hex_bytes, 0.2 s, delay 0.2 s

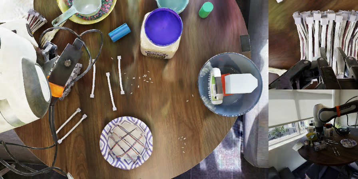R -255 782 91, 1 100 0, -47 0 -88, 22. Camera 852, -3 100 5, 100 3 0

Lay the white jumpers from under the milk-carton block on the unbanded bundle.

8AC8BB7638047FE74D6C7
